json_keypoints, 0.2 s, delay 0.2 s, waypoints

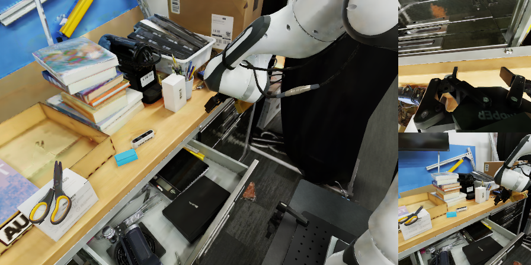R 609 -266 349, 46 -6 -88, 10 99 -2, 84. Camera 200 377 935, 43 -58 -69, -80 -60 0
{"arm": {"points": [553.9, -258.8, 454.9, 603.8, -318.3, 349.6, 614.7, -214.4, 347.8]}}

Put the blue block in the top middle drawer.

{"arm": {"points": [546.6, -146.6, 511.5, 576.9, -208.4, 400.2, 603.6, -107.4, 400.4]}}
